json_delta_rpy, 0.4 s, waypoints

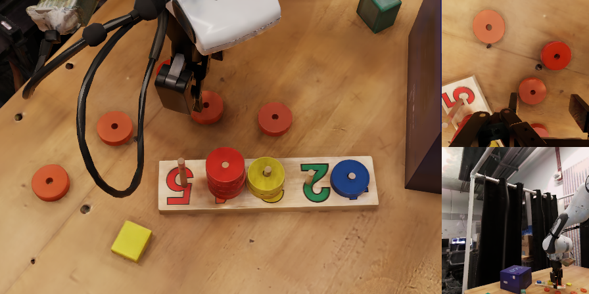R 523 -43 50, -1 3 -100, -38 92 3, 56. Camera 768 -289 581, -30 34 -89, 75 67 0

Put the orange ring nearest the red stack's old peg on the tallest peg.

{"arm": {"position": {"x": 7.2, "y": -4.0, "z": -0.3}, "rotation": {"roll": -1.8, "pitch": -0.5, "yaw": -0.5}, "grip": 0.67}}
